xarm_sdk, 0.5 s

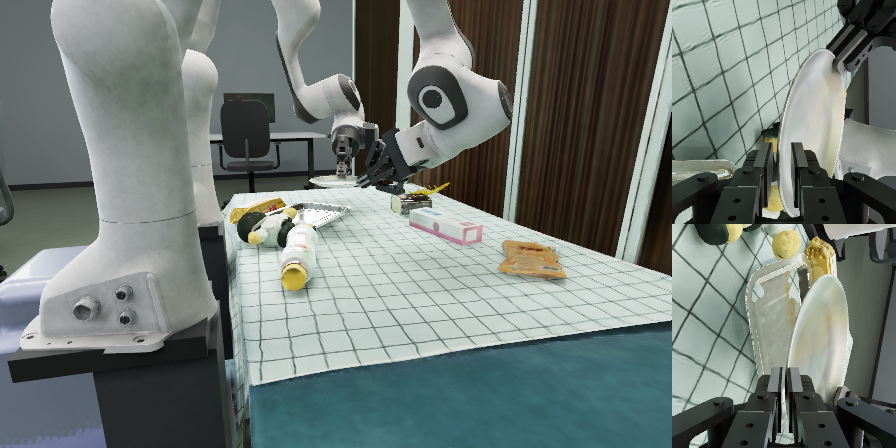R 384 61 132, -51 70 -49, -29 40 87, 4. L 365 193 131, -31 -82 -48, -17 -45 88, 13. Camera 105 -795 280, 23 94 -26, 97 -24 -1
right.set_servo_cartesian([384.2, 60.6, 132.2, 119.6, -0.1, -144.0])
right.set_gripper_position(37)
left.set_servo_cartesian([365.4, 192.6, 131.2, 118.7, -0.1, -20.7])
left.set_gripper_position(128)

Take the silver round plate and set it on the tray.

right.set_servo_cartesian([384.1, 60.3, 132.5, 119.4, 0.1, -143.9])
right.set_gripper_position(437)
left.set_servo_cartesian([365.0, 192.2, 128.7, 118.8, -0.1, -20.6])
left.set_gripper_position(0)
